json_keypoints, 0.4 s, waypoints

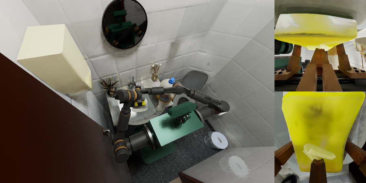R 353 116 104, -2 -5 -100, -97 25 1, 72. L 359 134 127, -20 -80 -57, 97 -25 1, 0. Camera -57 300 1071, 48 -19 -86, -36 -93 0
{"right": {"points": [355.3, 122.7, 223.7, 397.4, 104.9, 103.5, 308.2, 127.6, 104.2]}, "left": {"points": [383.3, 229.3, 195.9, 369.2, 131.2, 127.5, 349.8, 136.2, 127.3]}}

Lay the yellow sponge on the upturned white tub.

{"right": {"points": [354.8, 120.9, 249.4, 396.7, 103.5, 129.2, 307.5, 126.2, 130.1]}, "left": {"points": [383.2, 229.4, 195.5, 368.8, 131.3, 127.1, 349.4, 136.2, 127.1]}}
